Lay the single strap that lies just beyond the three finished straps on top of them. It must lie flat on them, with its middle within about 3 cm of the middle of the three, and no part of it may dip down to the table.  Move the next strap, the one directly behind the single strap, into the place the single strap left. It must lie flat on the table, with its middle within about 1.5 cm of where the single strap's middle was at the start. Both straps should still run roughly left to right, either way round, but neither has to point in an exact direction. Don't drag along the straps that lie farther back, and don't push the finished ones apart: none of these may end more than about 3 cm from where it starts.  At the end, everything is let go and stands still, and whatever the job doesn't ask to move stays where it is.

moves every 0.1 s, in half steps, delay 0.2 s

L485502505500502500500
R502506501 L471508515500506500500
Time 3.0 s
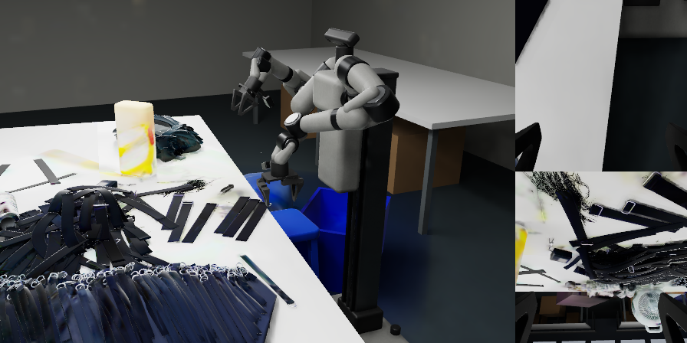C520 R480628762447582480532497405089e551621828 L517677660505600503594495534089e581588625

R502506501 L439514527500514500488
R502504501 L416514533499520502488
R502504501 L391516543501528504479e403532520
R502504501 L380520556502536505486e398532529
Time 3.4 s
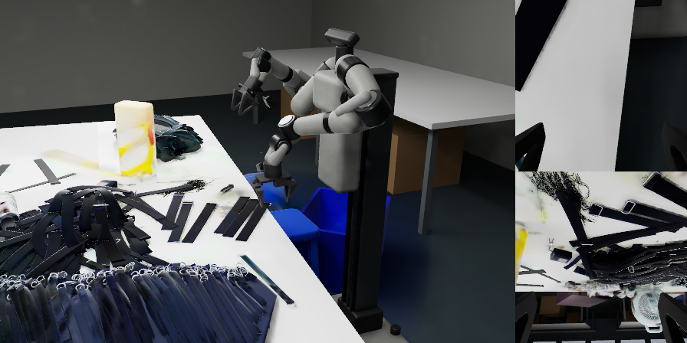C520 R480628762447582480532497405089e551621828 L508679662506600501596494529077e573592626

L376520561500542506480
L381524565501544504488
L384528562501540503490
L381528559501536504500
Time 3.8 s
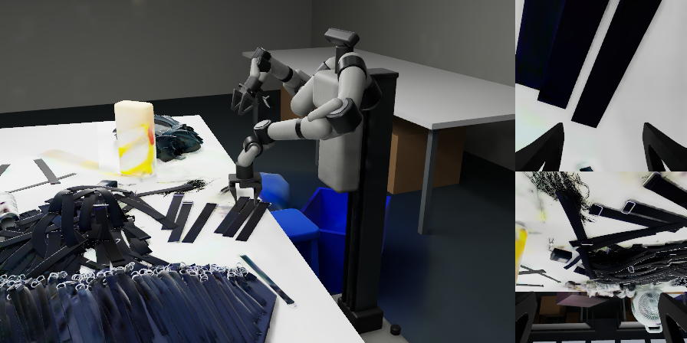C520 R480628762447582480532497405089e551621828 L484684671502600499600498504049e554599632

L393536559501532503500
L406542560502526501500
L427540550503516499500
L441540545503508499500
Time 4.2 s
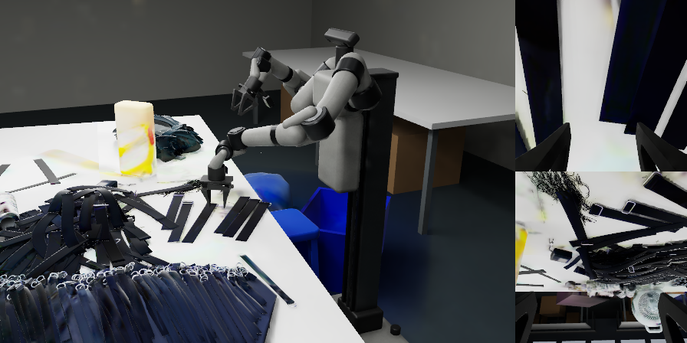C520 R480628762447582480532497405089e551621828 L460689678499600498599501486046e540607643

L462534535501506498500
L477528528501506498500
L491516520503506499500
L498506512
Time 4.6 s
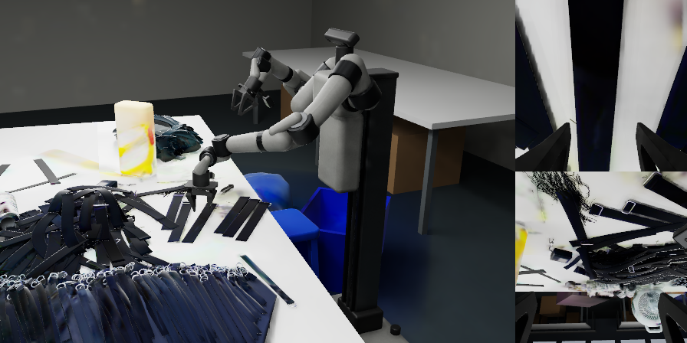C520 R480628762447582480532497405089e551621828 L451695684499600498599501483046e532612652

L502504507
L502504507
L502504507
L502504507
L501502503
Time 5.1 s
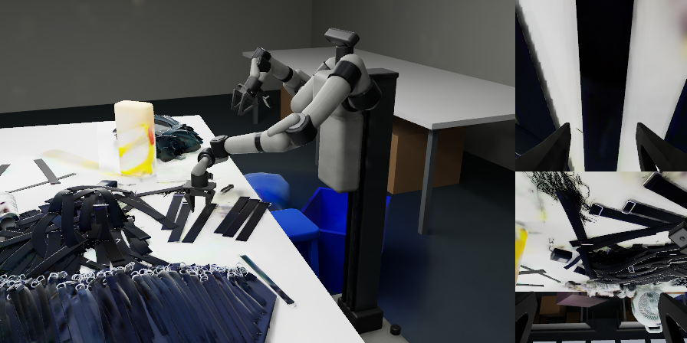C520 R480628762447582480532497405089e551621828 L451696685499600499598501482046e531613654

hold
hold
hold
L499512502
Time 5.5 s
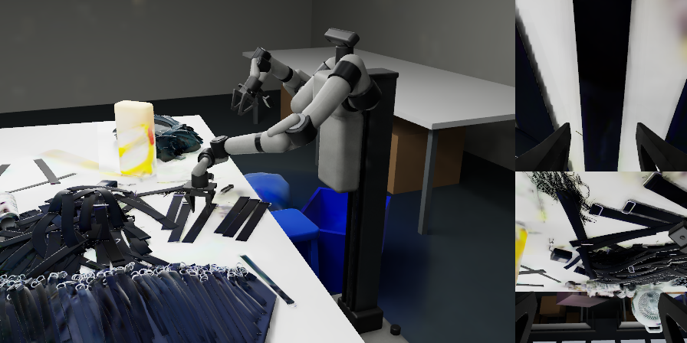C520 R480628762447582480532497405089e551621828 L451696685499600499598501482046e531614654

L499522502
L501532503
L499532504
L499522504
L497518503
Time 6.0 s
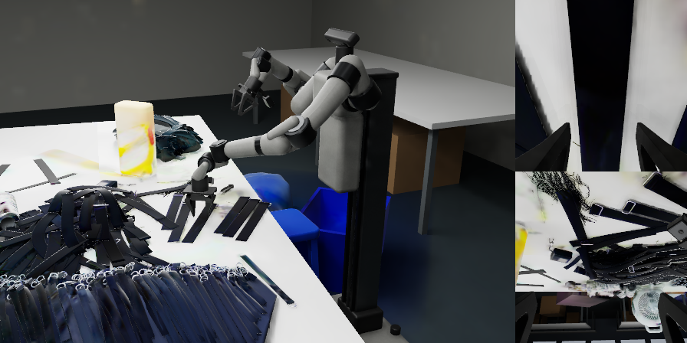C520 R480628762447582480532497405089e551621828 L451701685500600499598500482046e530616655

L497518503
L499516502
L501514503
L497506501
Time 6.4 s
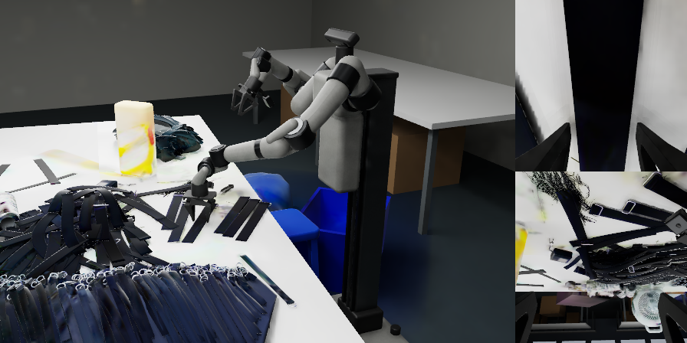C520 R480628762447582480532497405089e551621828 L451705685500600499598500482046e530618657

L497506501
L500506500500502500475
L500506500500502500475
L502502501500500500486
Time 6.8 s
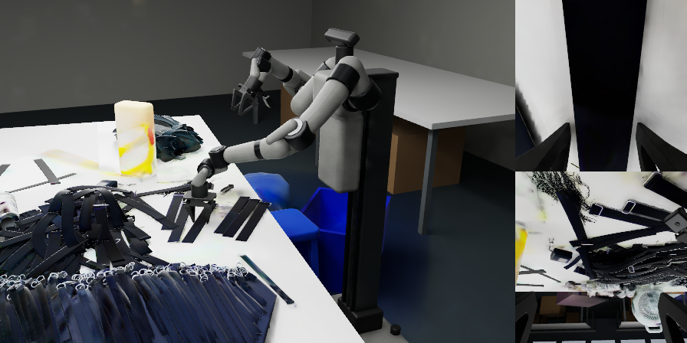C520 R480628762447582480532497405089e551621828 L451705685500600499598500481035e530618657

L503502499500500500487
L502502501500500500487
L501502503500500500487
L502490501
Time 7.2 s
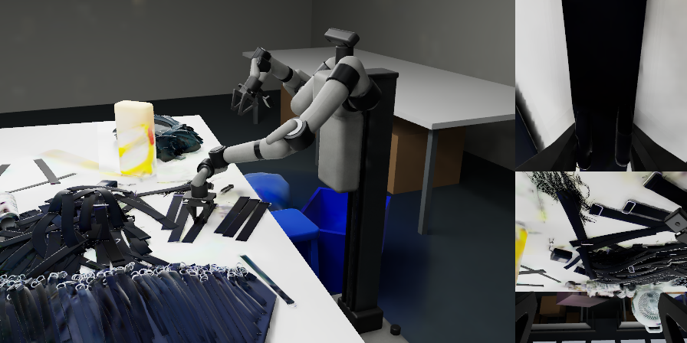C520 R480628762447582480532497405089e551621828 L450705685500600499598500481035e530618657

L502478501
L501478503
L503476499
L508476496
L508470495
